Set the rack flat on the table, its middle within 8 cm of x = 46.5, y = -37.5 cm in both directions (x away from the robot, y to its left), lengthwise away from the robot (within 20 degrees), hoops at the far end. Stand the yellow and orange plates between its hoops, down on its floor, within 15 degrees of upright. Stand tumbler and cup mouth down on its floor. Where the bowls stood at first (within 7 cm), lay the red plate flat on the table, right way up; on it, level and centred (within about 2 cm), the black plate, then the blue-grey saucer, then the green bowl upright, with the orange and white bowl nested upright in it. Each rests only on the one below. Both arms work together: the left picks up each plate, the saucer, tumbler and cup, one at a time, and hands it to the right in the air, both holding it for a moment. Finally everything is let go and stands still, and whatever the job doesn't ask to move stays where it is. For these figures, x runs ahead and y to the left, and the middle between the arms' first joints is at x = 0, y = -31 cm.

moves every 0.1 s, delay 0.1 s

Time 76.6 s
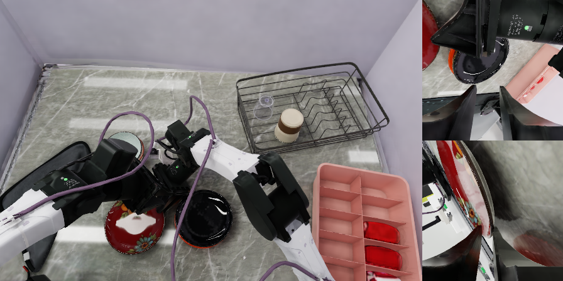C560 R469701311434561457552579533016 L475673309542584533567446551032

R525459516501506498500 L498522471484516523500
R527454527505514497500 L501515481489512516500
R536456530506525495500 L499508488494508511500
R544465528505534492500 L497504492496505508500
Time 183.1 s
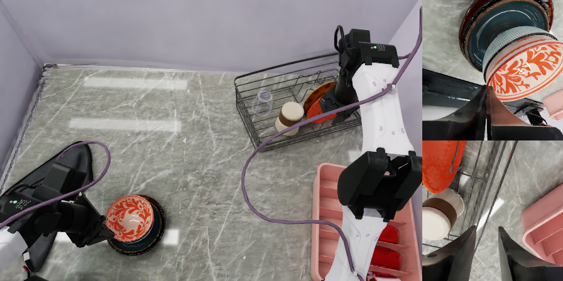C560 R585669364532593517551498414030 L443684291521596519569471566004

R496503496503528495500
R496501497501517495500
R499499497500508496500
R501499497499504496500
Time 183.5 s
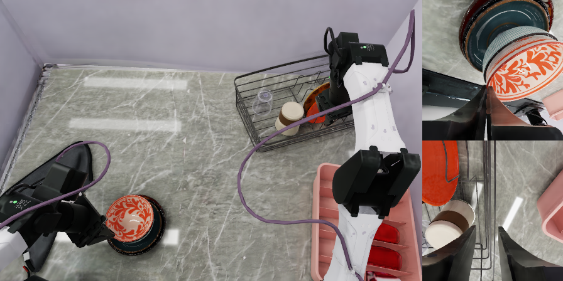C560 R583670364536592512531501405030 L443684291521596519569471566004

R502499496498501496500
R502499495498500496500
R502499495497500496500
R502499495497499496500
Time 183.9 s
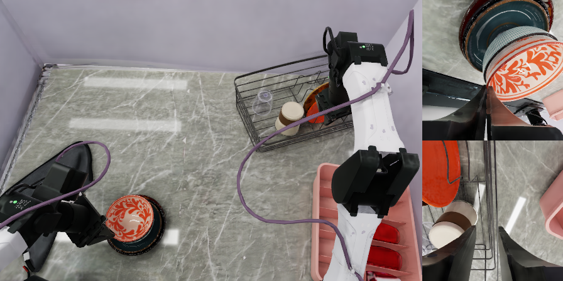C560 R583670364537592512528502404030 L443684291521596519569471566004

R501499495498499497500
R501499497499499498500
hold
R501500498
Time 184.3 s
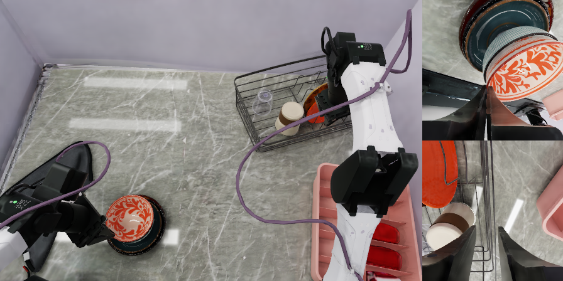C560 R583670364539591511528499404030 L443684291521596519569471566004

R500500498
hold
hold
hold
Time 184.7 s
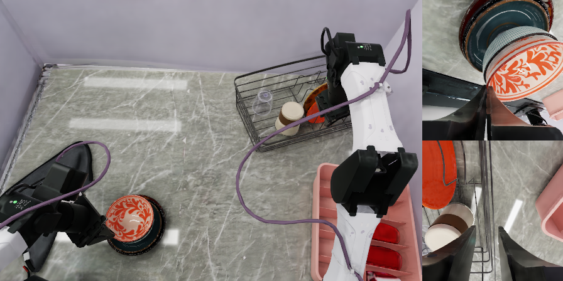C560 R583671363540591510528499404030 L443684291521596519569471566004

R500498500
R500497500
R500497500
R501502508504498500500 L500500499500500500516
R502506516507497500500 L500500499500500500516
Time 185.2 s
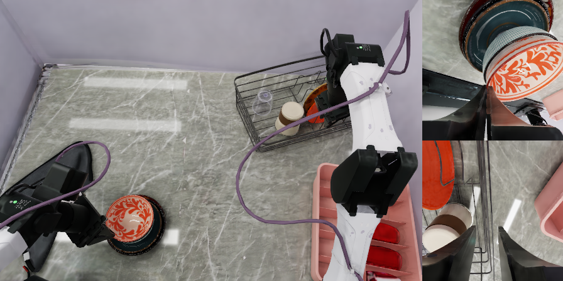C560 R583671363539591509528497404030 L443684291522596519569471566004

R504514515507497500500 L500500499500500500514
R506517514507497500500 L498501499
R509519510506498500500 L494496492497500503500
R512518510506499500500 L491491485495501504500
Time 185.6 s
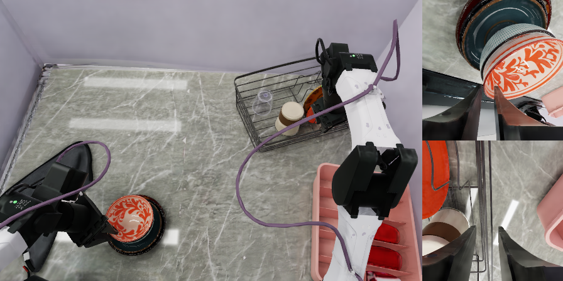C560 R583679363540591509531496405030 L444684291523595519569470566018

R511513508505500500500 L481479477494505503500
R512508505504501501500 L473467473495509502500
R510500505504501501500 L466459477498509501500
R508495506504501501500 L464460477499509500500
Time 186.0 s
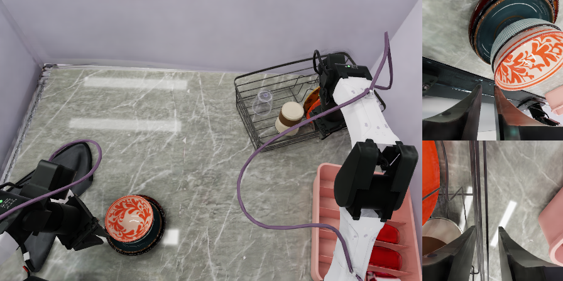C560 R585686362540591508532494405030 L439678288522596516570473566019

R505492507505501501500 L469469485500503501500
R504491506505500501500 L475476493501497501500
R504492506505501501500 L487484495
R504492506504501501500 L494489495
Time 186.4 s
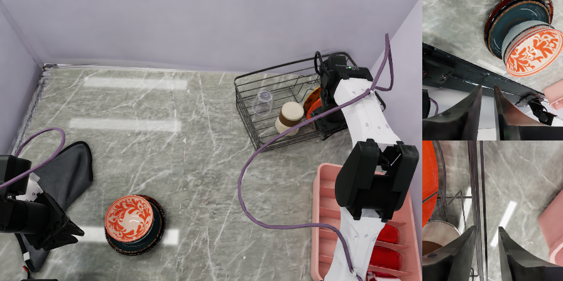C560 R586687362540591508532495405030 L429670287522596519569471567019

R503492505504501501500 L499492494
R502495504 L500493495
R500496504 L500493496
R499497503 L500493496
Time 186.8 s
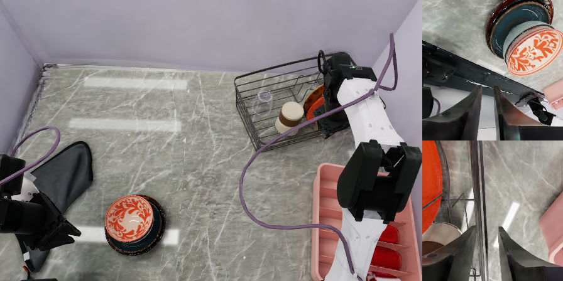C560 R587685363540591511531498405030 L428669287522596518569471567019

R499499502 L499494497
L500497497
L500499498
hold
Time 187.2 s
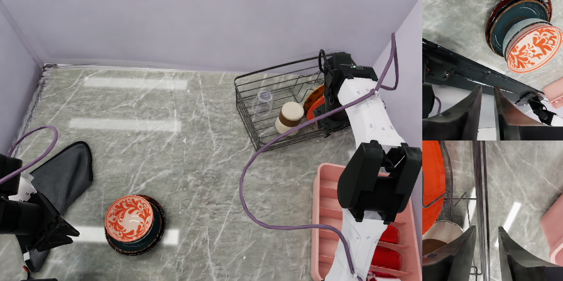C560 R587685363539591511531498405030 L428668286522596519569471566019

hold
hold
hold
R500501500499500500470
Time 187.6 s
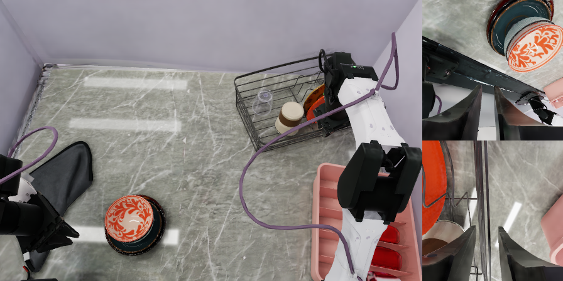C560 R587684364539591512531499405030 L428668286522596518569472566019

R500502499499500500470
R500502498499500500482
R499503502
R499503502
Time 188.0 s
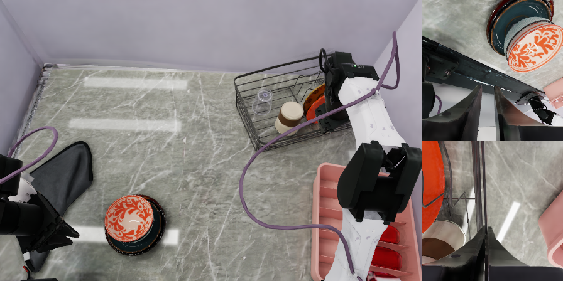C560 R587684363539591511531498405003 L428668286522596518569472566019

R499502502
R499502502
R499502502
R500502502
R500502502
R500502502
R500502502
R500502502
R500502502
R500502502
R500502502
R500502501
R500502501
R500502501
R496501501502495500498
R492500501504490500498
R485500491504483500498
R479500481502478500498
R472500472498473500498
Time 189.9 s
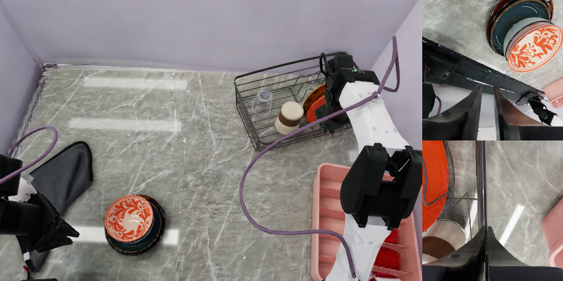C560 R587684363540590520534505406003 L428668286522596519569471566019

R466501465493468499498
R461501466491466499498
R459501468491465500498
R459501473491465500498
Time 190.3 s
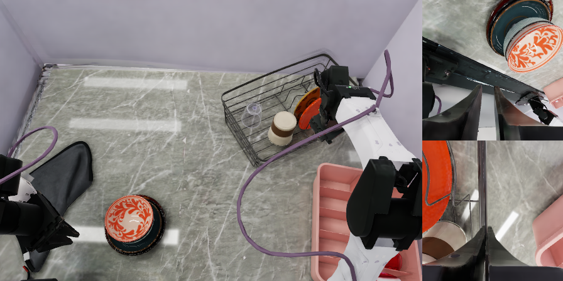C560 R580684357538588528553504415003 L428668286522596519569471566019

R460501475491465501498
R460501479491465501498
R460501481491465501498
R459501484490464501498
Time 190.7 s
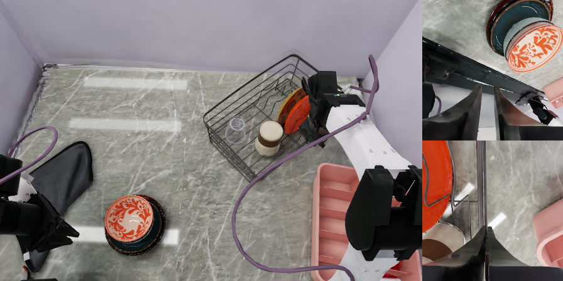C560 R573684356532588535571502430003 L428668286522596519569471566019

R458501486490464501498
R458501488490464500498
R458501492491464500498
R458501496492465500498
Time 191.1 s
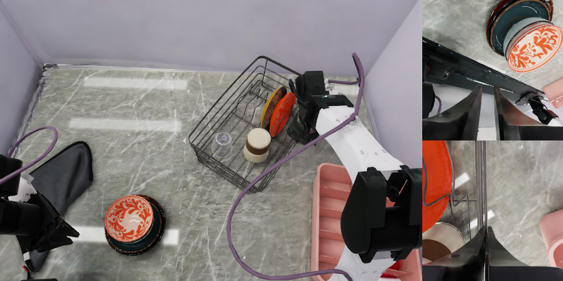C560 R565684357524589539584501446003 L428668286522596519569471566019

R458501500492465500498
R457501503493466500498
R457502504493466500498
R462502502493472500498
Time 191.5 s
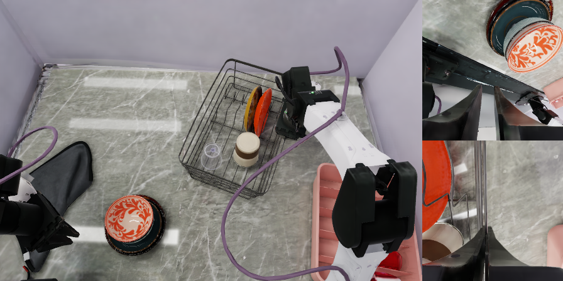C560 R555684362514589543596500471003 L428668286522596519569471566019

R467501500494478500498
R477502494494484500498
R484501490494488500498
R488501487494490500498
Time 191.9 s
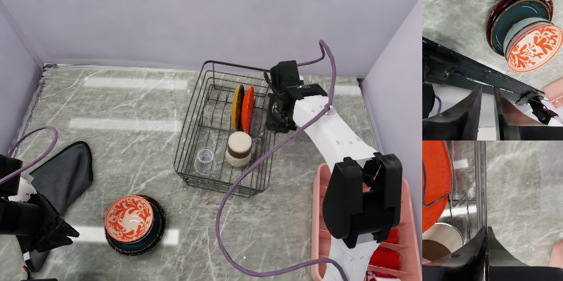C560 R549684365509589545598500482003 L428668286522596519569471566019

R489501487494491500498
R489501487494491500498
R489501487494491500498
R490501488494491500498
R491501488494492500498
R495502489494495500498
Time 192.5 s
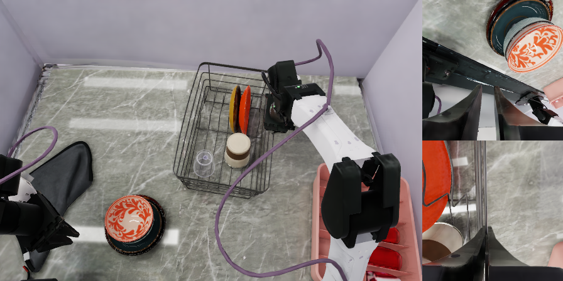C560 R547684365506590544599499488003 L428668286522596519569471566019

R499502491496498500498
R503501494
R505501497
R505501498
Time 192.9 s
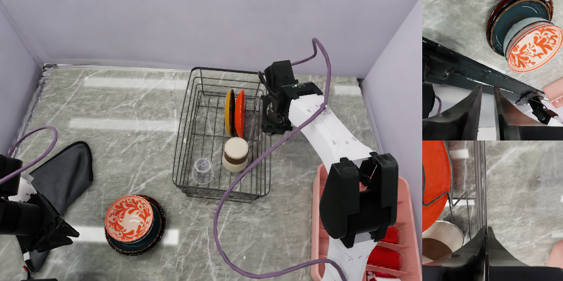C560 R545684363504591541600500492003 L428668286522596519569471566019

R504501498
R504501499
R504501499
R504501499
R504501499
R504501499
R503501499
R503501499
R502501498
R502501498
R501501498
R501501498
R501501498
R502501498
R501501499
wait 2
R500501499499500500522
R501501499499500500522
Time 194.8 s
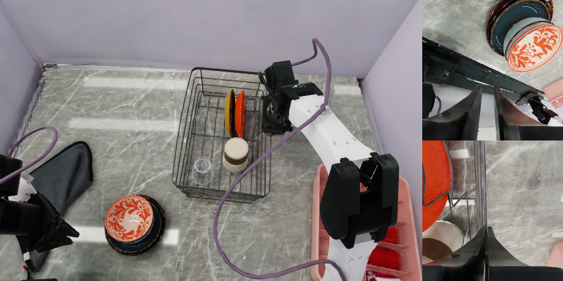C560 R545684363504591541600500492004 L428668286522596519569471566019

R500500500500500500519
R498496509504500501500
R497495512505500501500
R498495512505500501500
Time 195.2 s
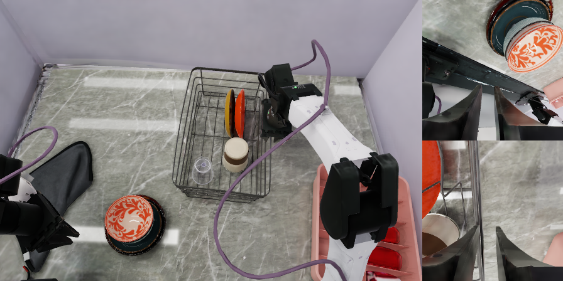C560 R546686359504593536600499492024 L428668286522596519569471566019

R497495512505500501500
R498495511505500501500
R498496509504500501500
R500491501501500500500
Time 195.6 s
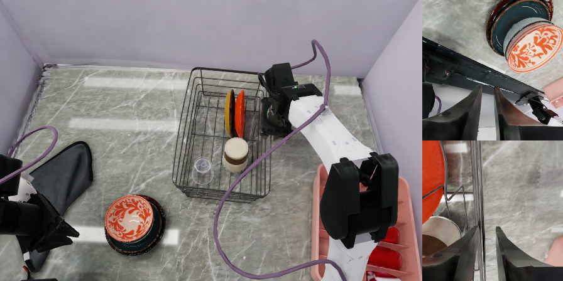C560 R546685361504592539600499492024 L428668286522596519569471566019

R500487492498500499500
R502477483
R504468475497501499500
R509460464499500499500
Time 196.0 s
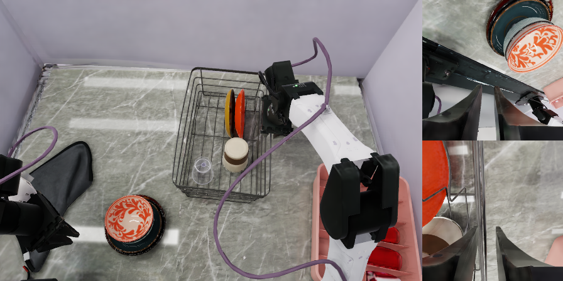C560 R546683360504592538600499491024 L428668286522596519569471566019

R512454457501500500500
R515459450
R518471445
R516486453496500498500
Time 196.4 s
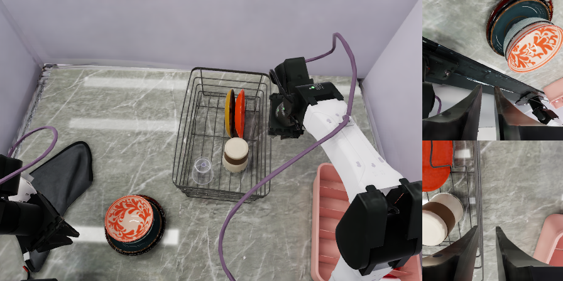C560 R548669352503590544600501491024 L428668286522596519569471566019

R513496461495500498500
R510502474495500498500
R508505482495500498500
R506505486495500498500
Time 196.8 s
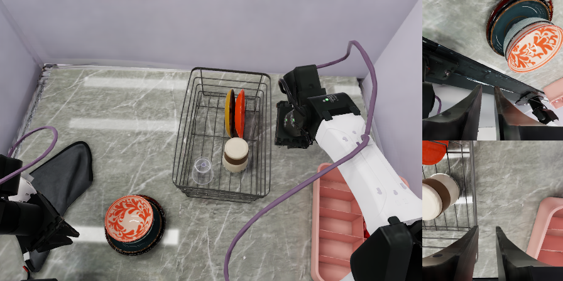C560 R549665343503590544600501491024 L428668286522596519569471566019

R506505487495500498500
R506505487495499498500
R506505488495499498500
R505504489496499498500
